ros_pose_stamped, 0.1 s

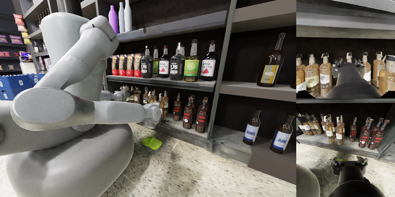R 300 -342 127, 78 20 -59, 27 -96 3, 97. L 644 85 245, 99 -16 3, -16 -99 0, 47. Camera -320 -655 517, 79 54 -29, 56 -83 0
right_pose: {position: {x: 0.2998, y: -0.3425, z: 0.1274}, orientation: {x: -0.883, y: -0.128, z: -0.449, w: 0.048}}
right_gripper: {position: 0.0966}
left_pose: {position: {x: 0.6435, y: 0.0854, z: 0.2452}, orientation: {x: 0.693, y: -0.055, z: 0.717, w: 0.059}}
left_gripper: {position: 0.0474}

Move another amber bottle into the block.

left_pose: {position: {x: 0.6410, y: 0.0807, z: 0.2352}, orientation: {x: 0.699, y: -0.057, z: 0.710, w: 0.059}}
left_gripper: {position: 0.0478}
